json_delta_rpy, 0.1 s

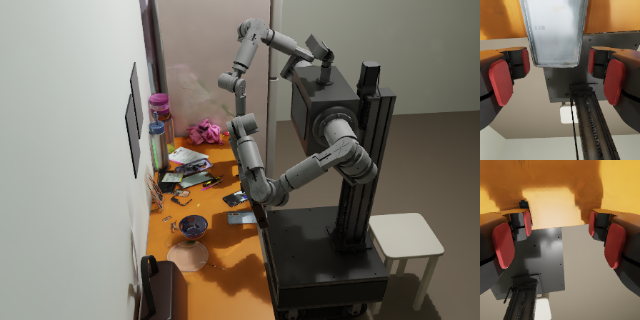R 302 -212 24, -3 -12 -99, -7 -99 12, 106. L 250 151 12, -29 1 -96, -10 -99 3, 106. Camera 493 1561 1273, -8 -82 -56, -99 10 0

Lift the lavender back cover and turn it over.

{"left": {"position": {"x": 0.0, "y": 0.4, "z": -1.4}}}
